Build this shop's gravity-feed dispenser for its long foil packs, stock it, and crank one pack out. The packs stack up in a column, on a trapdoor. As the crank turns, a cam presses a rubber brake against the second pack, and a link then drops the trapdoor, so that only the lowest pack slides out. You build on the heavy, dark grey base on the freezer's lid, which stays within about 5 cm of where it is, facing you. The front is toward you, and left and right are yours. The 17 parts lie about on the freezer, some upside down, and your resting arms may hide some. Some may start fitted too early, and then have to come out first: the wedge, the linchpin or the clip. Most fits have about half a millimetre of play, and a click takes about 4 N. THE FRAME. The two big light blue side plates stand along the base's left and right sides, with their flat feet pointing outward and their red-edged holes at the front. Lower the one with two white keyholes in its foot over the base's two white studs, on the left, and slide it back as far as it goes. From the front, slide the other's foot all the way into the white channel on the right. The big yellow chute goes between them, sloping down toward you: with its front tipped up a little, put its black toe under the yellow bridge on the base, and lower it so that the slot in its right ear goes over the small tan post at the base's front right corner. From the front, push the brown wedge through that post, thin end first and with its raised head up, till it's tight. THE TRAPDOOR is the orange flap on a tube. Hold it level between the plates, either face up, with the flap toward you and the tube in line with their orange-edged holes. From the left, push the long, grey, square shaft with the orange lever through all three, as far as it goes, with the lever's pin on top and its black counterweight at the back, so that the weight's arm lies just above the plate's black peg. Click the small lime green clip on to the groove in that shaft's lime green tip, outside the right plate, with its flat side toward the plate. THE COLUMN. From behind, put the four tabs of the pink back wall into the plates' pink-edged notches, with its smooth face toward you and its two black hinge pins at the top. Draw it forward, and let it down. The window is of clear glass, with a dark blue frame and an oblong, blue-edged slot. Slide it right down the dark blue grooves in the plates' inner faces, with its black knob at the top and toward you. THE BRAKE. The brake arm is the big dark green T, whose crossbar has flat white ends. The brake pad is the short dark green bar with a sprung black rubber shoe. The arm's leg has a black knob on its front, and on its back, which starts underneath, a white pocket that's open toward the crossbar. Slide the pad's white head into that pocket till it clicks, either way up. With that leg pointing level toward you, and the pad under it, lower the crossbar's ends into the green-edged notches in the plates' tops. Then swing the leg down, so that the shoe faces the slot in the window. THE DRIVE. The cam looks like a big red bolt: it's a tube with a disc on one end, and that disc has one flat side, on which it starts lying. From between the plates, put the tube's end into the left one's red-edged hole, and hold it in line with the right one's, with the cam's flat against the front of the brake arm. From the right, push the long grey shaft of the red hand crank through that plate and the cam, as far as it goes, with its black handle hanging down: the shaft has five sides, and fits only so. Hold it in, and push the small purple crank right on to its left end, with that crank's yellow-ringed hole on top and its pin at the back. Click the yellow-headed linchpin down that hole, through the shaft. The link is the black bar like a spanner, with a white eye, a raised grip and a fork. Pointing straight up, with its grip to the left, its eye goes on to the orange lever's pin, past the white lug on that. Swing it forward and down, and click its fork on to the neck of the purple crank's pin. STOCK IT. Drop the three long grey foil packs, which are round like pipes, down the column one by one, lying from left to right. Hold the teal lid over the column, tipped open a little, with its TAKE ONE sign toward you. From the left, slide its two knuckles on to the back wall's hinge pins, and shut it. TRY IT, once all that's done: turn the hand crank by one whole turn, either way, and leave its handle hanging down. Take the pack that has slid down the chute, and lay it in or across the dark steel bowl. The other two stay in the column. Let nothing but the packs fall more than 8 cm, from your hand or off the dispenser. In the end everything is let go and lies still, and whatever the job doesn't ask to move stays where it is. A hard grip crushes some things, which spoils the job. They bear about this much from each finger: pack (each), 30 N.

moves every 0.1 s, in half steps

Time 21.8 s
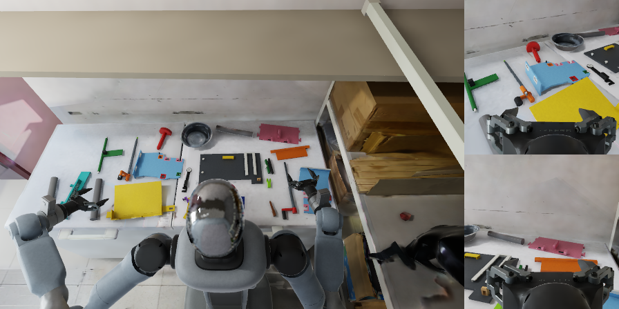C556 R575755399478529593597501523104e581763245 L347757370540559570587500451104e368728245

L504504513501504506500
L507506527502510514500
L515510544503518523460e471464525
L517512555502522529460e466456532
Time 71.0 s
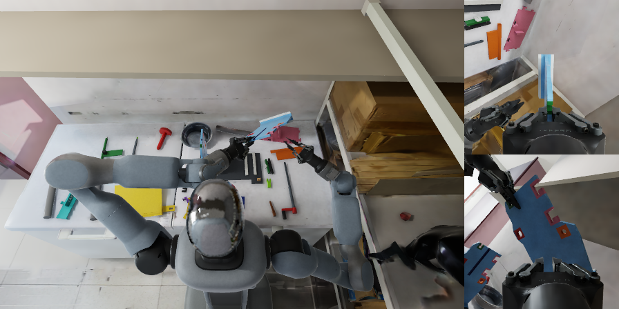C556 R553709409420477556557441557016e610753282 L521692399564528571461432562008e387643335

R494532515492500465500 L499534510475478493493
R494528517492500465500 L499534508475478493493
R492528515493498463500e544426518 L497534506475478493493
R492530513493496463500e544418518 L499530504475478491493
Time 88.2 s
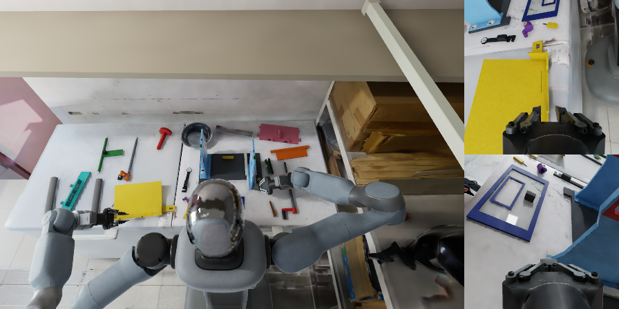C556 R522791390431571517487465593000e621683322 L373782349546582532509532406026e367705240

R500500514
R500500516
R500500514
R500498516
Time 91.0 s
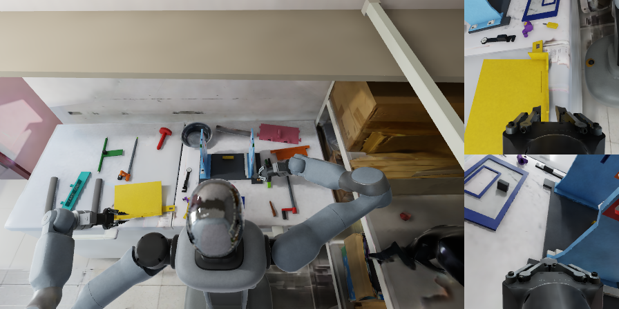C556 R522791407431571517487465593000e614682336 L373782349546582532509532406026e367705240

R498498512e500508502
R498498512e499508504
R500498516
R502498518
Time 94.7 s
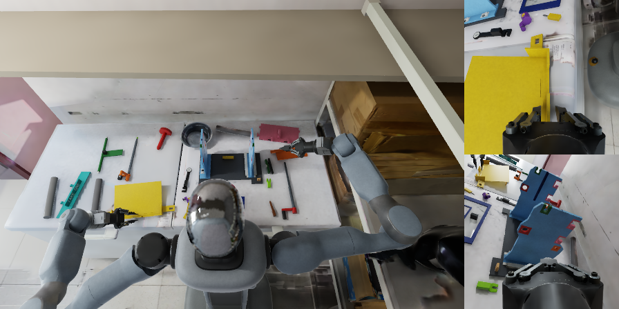C556 R554738419424555534509456589000e627691304 L379793353545583533510532406026e364706243

R515478506
R504494502 L500500500500500500474
L500500500500500500474
L500500500500500500485
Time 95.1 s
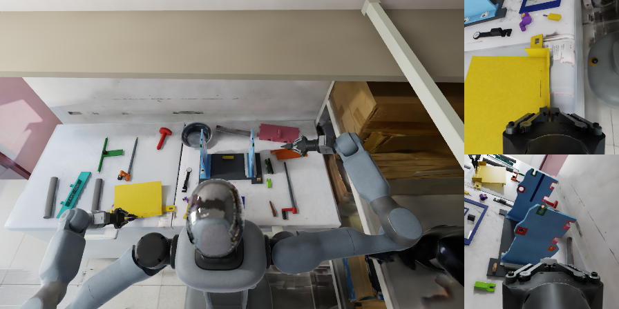C556 R555737419424554536510456589000e627692303 L379793353545583533510532406006e364706243

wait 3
L500496500
L500492500
L500482500
L500476502
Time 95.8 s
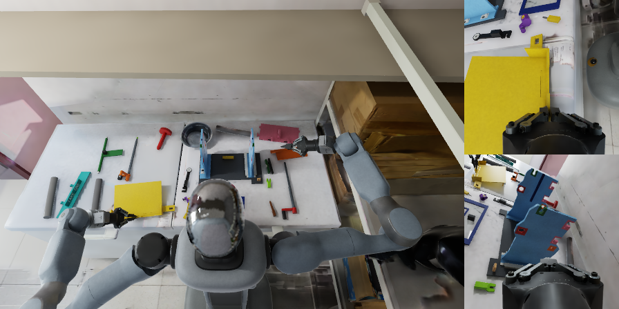C556 R555737419424554536510456589000e627692303 L379791353546583532509531406006e364706243

L500476502
L500486500
L498488502
L498486500
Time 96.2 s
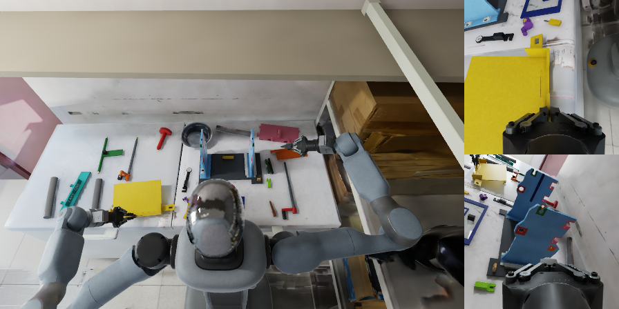C556 R555737419424554536510456589000e627692303 L379789353546583532509531406006e365706243

L498484502
L500484500
L500484500
L498490502e500488500
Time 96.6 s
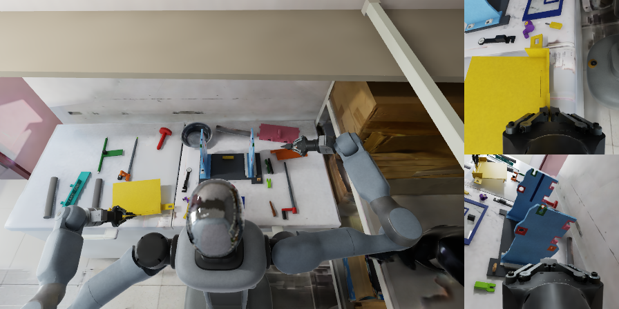C556 R555737419424554536510456589000e627692303 L379786353546583532510532406006e365706242

L498494502e500488500
hold
L500496502
L500496502
L500496502
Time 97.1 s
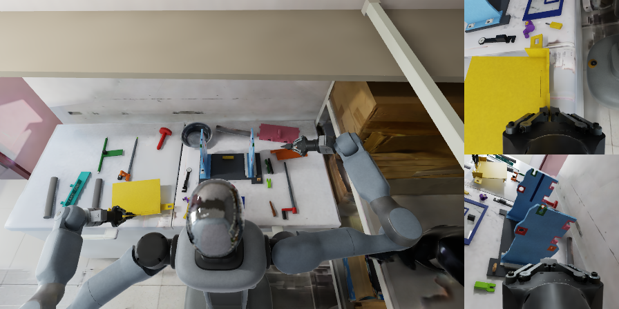C556 R555737419424554536510456589000e627692303 L379786353545583532510531406006e365705242

hold
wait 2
L522492505498502498496
L543484509496504498496
L561480512495508495496
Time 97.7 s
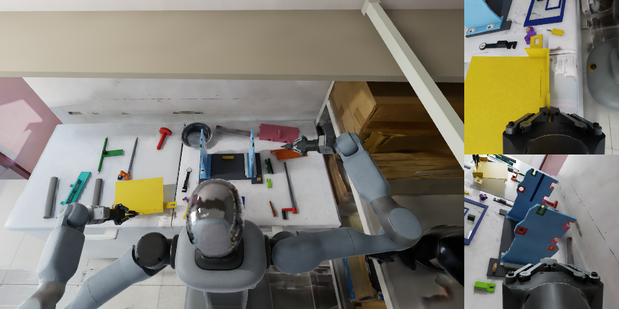C556 R555737419424554536510456589000e627692303 L385784354547583530509530405006e364704244

L569480511495510493496
L565482510495510495496
L567482509495510495496
L570482507493510495496
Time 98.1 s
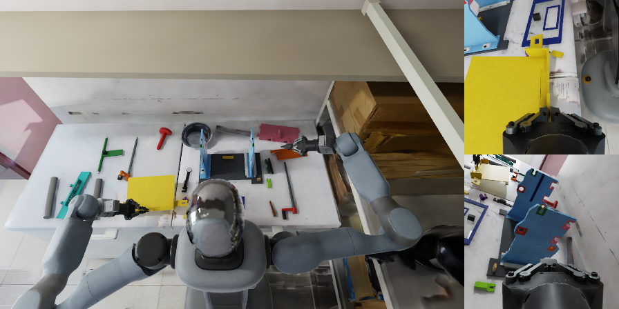C556 R555737419424554536510456589000e627692303 L399780357553582524504526403006e360704249

L568484505493510495496e479486536
L568484505493508495496e481486538
L568484503491508495496
L566484502493510495496
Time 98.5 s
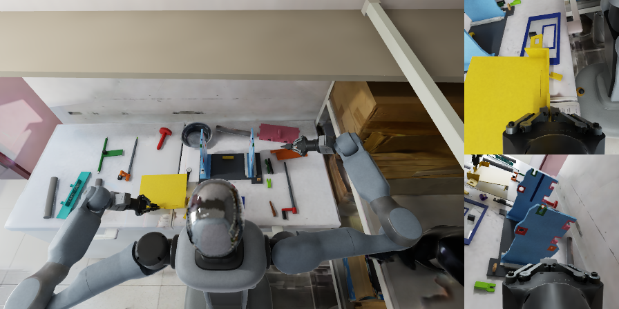C556 R555737419424554536510456589000e627692303 L413776358557580516499520402006e356702257

L566484500493510495496
L569482499491510495496
L566482500492510497496
L564482500492508497496
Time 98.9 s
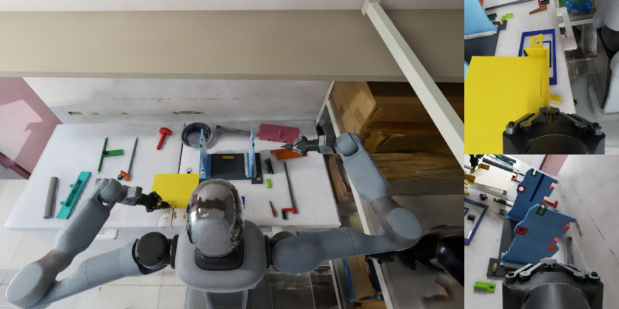C556 R555737419424554536510456589000e627692303 L427773358561579507494514401006e353703267

L567480496490508497496
L565480498492508497496
L565480498492508497496
L567482496490508497496
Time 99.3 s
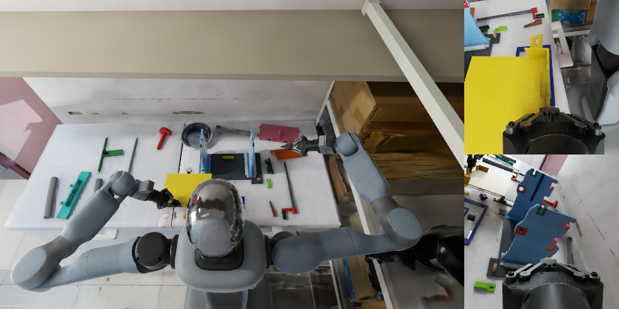C556 R555737419424554536510456589000e627692303 L440769357563578498489507401006e350703279

L565482496490508499496
L565484498490506499496
L567484498490506499496
L565486496490506501496
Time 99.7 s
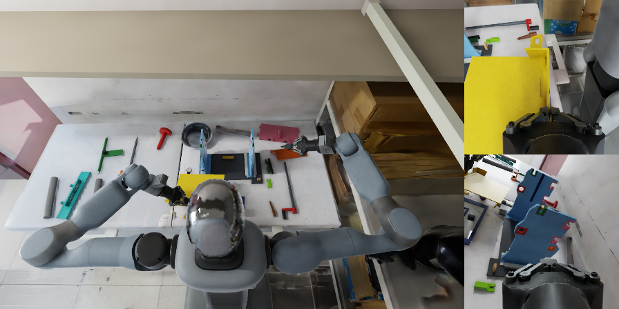C556 R555737419424554536510456589000e627692303 L454765356564576490485499401006e349703295

L565488498488504502496
L567492496485502504496
L563492498487502504496
L562494502489500507496
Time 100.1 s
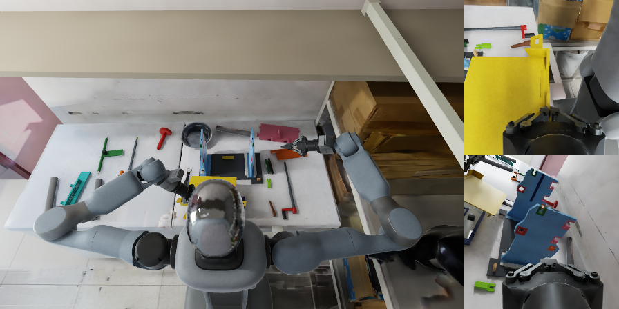C556 R555737419424554536510456589000e627692303 L469764355561577481484488402006e351702314

L566494506487498508496
L562494504487500506496
L558494517491496509496
L551498529494492513496
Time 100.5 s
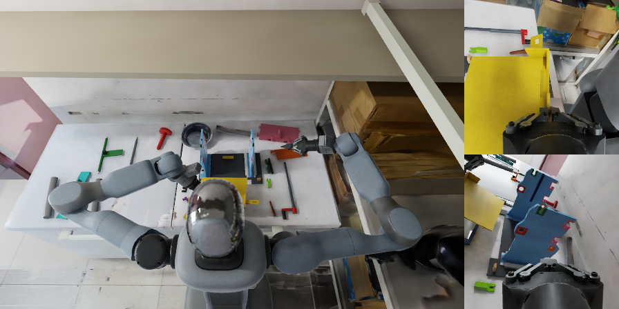C556 R555737419424554536510456589000e627692303 L483762356558578475487478403006e359693333

L540498533498492516496
L520500521497494510496e538430535
L511500522499496508496
L515500528501492508496
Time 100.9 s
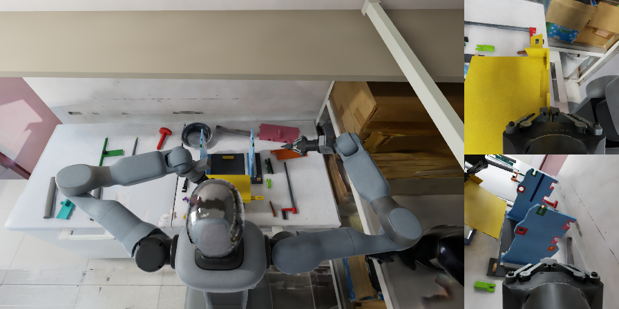C556 R555737419424554536510456589000e627692303 L488762361554581476494476403006e368680342

L517498526501494508496e535450523
L509498521501496506496
L507500521501496504496
L504500515e526458505
